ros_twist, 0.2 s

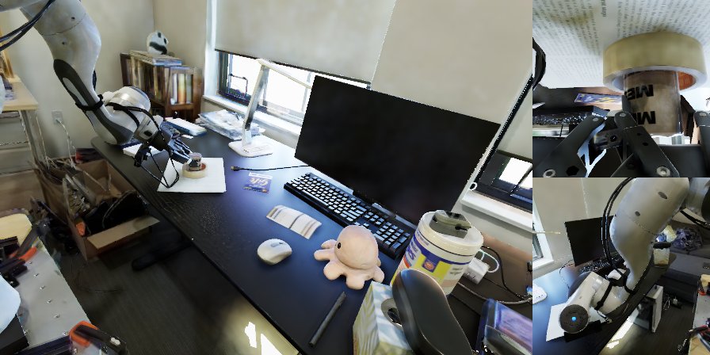R 627 301 57, 66 -50 -57, 61 80 0, 45. Camera 68 -457 491, 71 53 -45, 65 -75 13

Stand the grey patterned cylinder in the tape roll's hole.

twist: {linear: {x: 0.000, y: 0.000, z: 0.000}, angular: {x: 0.00, y: 0.00, z: 0.00}}
gripper: {position: 0.005}
